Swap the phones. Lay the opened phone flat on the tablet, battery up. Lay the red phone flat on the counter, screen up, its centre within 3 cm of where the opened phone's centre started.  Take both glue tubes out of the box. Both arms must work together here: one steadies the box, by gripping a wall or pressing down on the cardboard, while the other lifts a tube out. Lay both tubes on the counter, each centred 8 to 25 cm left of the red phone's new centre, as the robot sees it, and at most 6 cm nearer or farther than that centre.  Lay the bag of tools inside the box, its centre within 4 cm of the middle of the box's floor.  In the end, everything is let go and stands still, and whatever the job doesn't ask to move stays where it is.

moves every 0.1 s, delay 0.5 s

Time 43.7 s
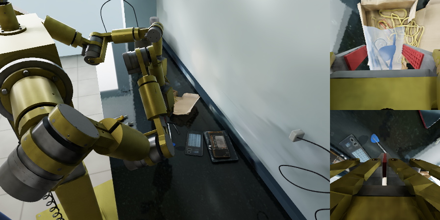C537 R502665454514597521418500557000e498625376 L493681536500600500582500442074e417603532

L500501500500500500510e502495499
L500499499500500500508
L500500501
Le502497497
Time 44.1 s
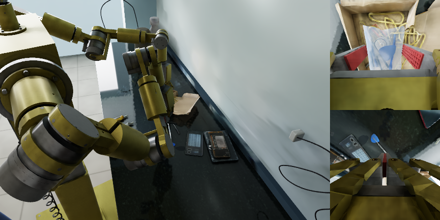C537 R502665454514597521418500557000e498625376 L497689537500600499582500443074e422596527

hold
hold
hold
L500491500
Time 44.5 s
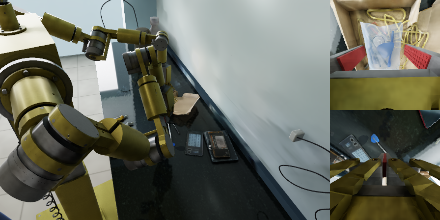C537 R502665454514597521418500557000e498625376 L496691536500600499582500443082e422595527

L500483500
L498469503
L494457506
L481464519
L469473530
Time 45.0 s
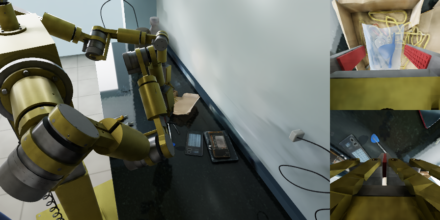C537 R502665454514597521418500557000e498625376 L496690537500600500582500443082e422595528

L463480535
L464482534
L469486529
L474488524
